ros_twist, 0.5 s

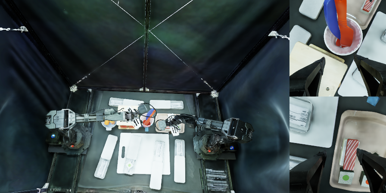R 93 -181 78, -6 27 -96, 98 21 0, 52. L 132 23 175, 26 -43 -86, -86 -51 -1, 52. Camera -212 -6 1234, 43 0 -90, 3 -100 2

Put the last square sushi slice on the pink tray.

right_twist: {linear: {x: -0.087, y: 0.087, z: 0.006}, angular: {x: 0.14, y: 0.04, z: 0.16}}
right_gripper: {position: 0.053}
left_twist: {linear: {x: -0.013, y: 0.038, z: 0.000}, angular: {x: 0.00, y: 0.00, z: 0.00}}
left_gripper: {position: 0.052}
